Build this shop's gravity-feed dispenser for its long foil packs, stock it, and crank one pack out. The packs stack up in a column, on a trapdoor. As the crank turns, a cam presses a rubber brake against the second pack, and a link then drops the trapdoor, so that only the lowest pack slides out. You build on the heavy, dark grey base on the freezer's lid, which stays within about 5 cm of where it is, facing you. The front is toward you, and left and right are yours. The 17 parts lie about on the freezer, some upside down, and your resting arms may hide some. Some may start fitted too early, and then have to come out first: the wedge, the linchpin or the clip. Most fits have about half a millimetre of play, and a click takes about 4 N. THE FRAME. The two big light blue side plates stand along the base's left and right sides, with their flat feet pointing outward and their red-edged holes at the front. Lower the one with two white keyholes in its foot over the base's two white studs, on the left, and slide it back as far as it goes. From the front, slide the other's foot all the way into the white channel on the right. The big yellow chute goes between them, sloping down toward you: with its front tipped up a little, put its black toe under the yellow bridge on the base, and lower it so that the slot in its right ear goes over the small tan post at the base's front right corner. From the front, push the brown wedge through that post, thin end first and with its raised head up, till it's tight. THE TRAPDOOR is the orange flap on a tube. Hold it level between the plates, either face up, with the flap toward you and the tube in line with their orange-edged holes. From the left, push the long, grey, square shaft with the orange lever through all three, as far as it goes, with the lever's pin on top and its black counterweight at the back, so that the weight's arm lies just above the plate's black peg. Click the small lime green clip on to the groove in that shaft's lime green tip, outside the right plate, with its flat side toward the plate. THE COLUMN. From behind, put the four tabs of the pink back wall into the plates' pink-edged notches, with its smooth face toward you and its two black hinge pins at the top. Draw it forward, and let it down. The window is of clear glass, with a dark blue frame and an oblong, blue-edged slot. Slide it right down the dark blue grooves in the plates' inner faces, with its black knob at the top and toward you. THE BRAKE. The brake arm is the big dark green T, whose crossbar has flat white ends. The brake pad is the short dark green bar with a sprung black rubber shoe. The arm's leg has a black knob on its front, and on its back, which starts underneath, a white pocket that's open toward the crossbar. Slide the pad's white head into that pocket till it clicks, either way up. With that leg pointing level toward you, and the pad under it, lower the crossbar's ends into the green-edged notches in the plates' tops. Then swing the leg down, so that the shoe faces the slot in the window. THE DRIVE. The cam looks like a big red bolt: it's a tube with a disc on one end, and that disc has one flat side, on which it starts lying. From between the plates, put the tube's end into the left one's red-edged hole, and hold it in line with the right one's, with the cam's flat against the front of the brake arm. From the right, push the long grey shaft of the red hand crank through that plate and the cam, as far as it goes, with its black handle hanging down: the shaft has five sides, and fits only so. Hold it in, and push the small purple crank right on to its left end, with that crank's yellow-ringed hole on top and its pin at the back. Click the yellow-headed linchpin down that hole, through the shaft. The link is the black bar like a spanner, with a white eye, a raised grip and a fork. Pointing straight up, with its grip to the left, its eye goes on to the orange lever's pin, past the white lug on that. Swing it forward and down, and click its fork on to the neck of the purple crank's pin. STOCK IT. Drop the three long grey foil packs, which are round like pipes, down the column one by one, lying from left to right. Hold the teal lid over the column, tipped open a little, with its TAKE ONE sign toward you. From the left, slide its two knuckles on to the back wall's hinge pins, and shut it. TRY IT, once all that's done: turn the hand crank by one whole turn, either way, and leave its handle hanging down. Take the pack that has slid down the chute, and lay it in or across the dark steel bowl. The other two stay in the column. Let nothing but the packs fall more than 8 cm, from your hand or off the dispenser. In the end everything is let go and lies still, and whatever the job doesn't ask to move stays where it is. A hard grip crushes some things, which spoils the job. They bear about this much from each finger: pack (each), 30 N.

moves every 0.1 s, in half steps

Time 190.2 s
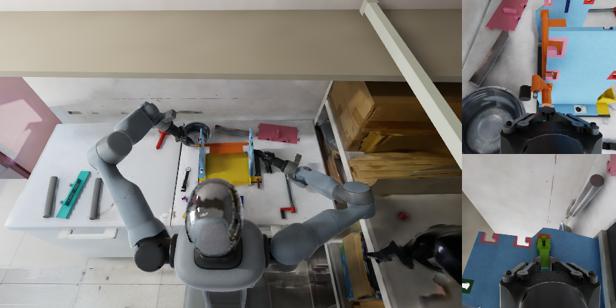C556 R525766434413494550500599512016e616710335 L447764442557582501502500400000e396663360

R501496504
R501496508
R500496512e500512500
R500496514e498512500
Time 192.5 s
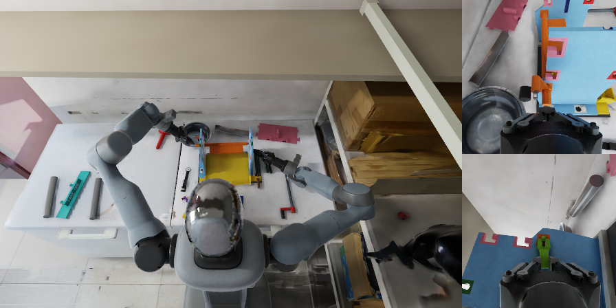C556 R525766435414494550499599511016e617711334 L447764442557582501502500400000e396663360

hold
hold
hold
hold
R499500506
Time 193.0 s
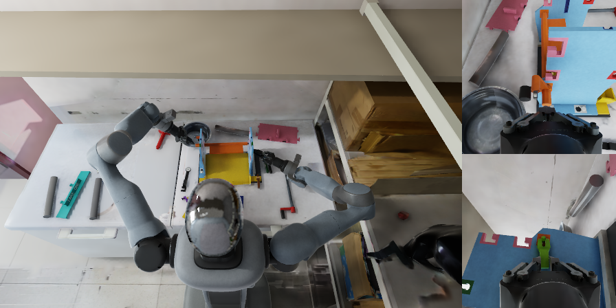C556 R525766435414494550499599511016e617711334 L447764442557582501502500400000e396663360

R499500508
R499500508
R499500508
R499500508
R499500506
R499500506
R499500508
R499500508
R499500506
R500500502
R501502496
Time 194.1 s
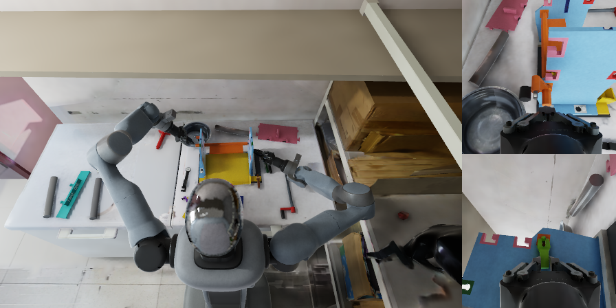C556 R525766435413494550499599511016e617711335 L447764442557582501502500400000e396663360

R500500498
R500498498502500498490
R500498502
R501496506
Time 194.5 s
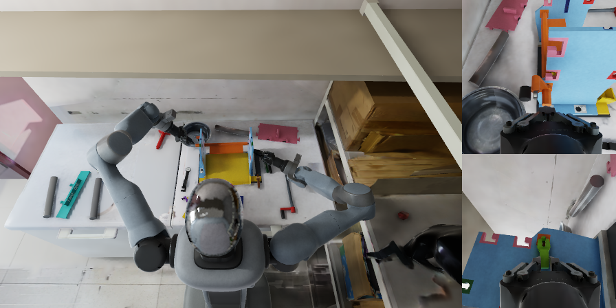C556 R525766435414494550500599512016e617711334 L447764442557582501502500400000e396663360

R501496510
R500496512
R500496514e498512500
R500496516e498512500
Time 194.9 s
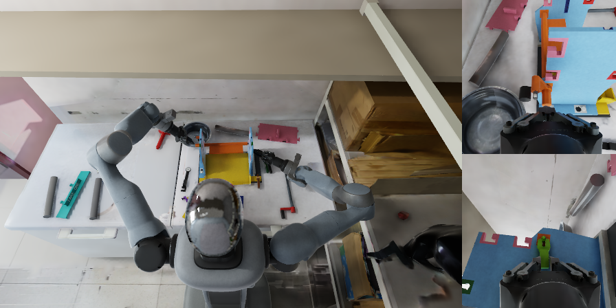C556 R525766435413494549499599512016e617712334 L447764442557582501502500400000e396663360

R502496518
R501496520
R501494522
R501494522
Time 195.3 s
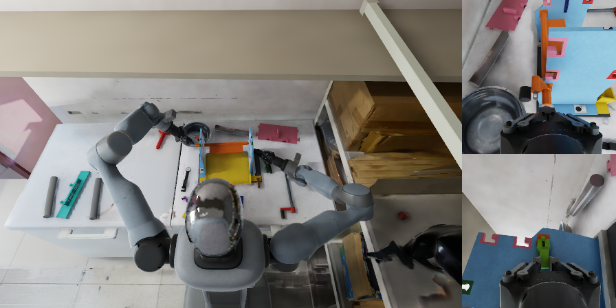C556 R525766436413494549499599511016e616713334 L447764442557582501502500400000e396663360

R500500500500500500490
R500500500
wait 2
R500500500
R501500496
hold
